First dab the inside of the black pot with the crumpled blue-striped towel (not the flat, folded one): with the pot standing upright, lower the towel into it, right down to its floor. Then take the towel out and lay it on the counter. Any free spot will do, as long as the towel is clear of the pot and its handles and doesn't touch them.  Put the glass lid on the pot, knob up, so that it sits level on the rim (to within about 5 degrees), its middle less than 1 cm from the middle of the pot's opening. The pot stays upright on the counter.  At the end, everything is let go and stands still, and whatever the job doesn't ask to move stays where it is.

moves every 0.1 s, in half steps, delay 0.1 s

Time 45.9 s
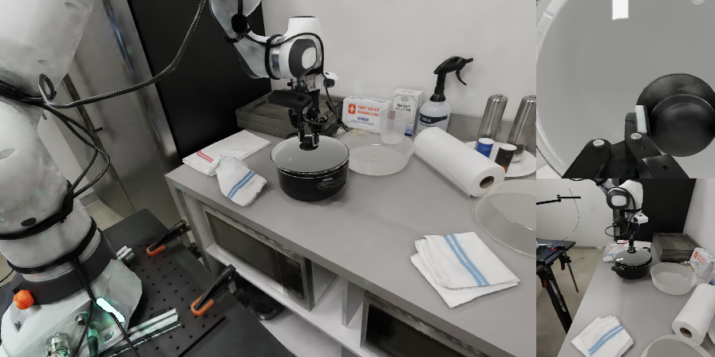C534 R516608463498600499430499571046e459481381

R515492519
R515492519
R512492519
R510494515
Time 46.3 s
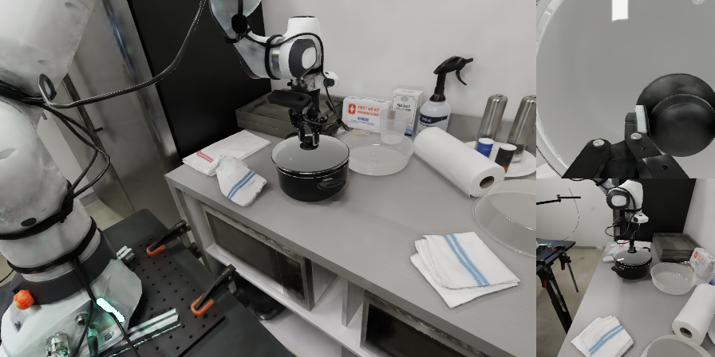C534 R517608464499600500430499572046e459481381

R509496511
R507500505
R504504499
R502504496
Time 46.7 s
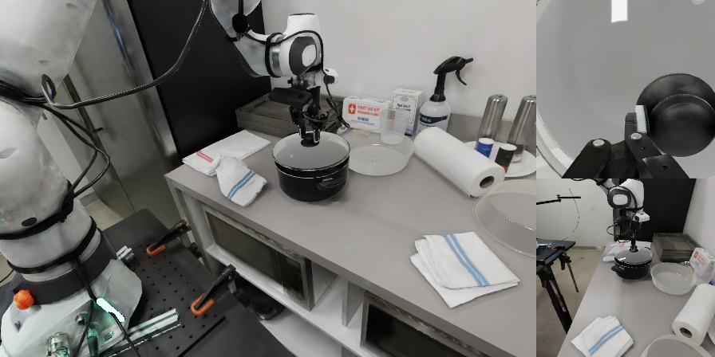C534 R518607466500600501430499572046e459482381

R499502496
hold
R499498498
R499496498
